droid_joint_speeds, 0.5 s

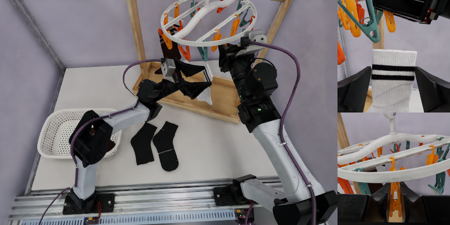R joints 13 64 67 11 2 0, 377 -220 456, 95 19 26, 20 -98 -1, 14. L joints -43 119 85 68 32 -23, 347 -165 353, 13 -87 47, -99 -14 3, 72. Camera -126 -29 888, 52 -1 -85, -5 -100 -2

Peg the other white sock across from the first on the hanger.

[0.00, 0.00, 0.00, 0.00, 0.00, 0.00, 1.00, -0.06, 0.14, 0.25, -0.12, -0.05, 0.03, 0.22]
